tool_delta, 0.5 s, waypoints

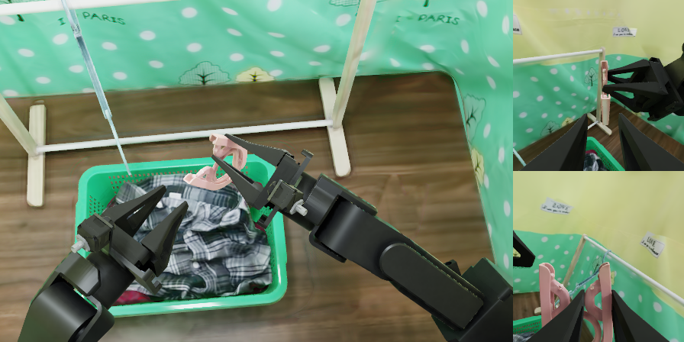R -35 694 322, -84 -16 52, 53 -41 74, 27. L -101 696 256, 61 1 79, 79 -6 -61, 31. Camera 1156, 0 92 39, 100 0 0

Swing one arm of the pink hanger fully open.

R497497499499497502473 L502504504500502497499
